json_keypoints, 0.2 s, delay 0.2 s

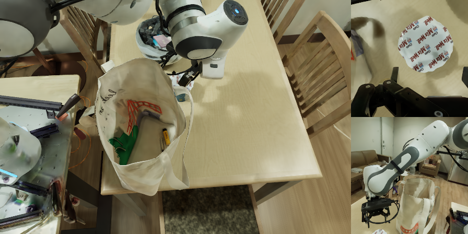R 558 234 137, -25 18 -95, 70 71 -4, 88. Camera 479 -295 852, 2 47 -88, 100 -6 -1
{"arm": {"points": [587.9, 212.3, 251.4, 520.7, 195.9, 139.5, 596.2, 273.0, 134.9]}}

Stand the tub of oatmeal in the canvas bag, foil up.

{"arm": {"points": [596.2, 201.9, 234.5, 532.4, 187.1, 120.3, 606.5, 265.7, 119.8]}}
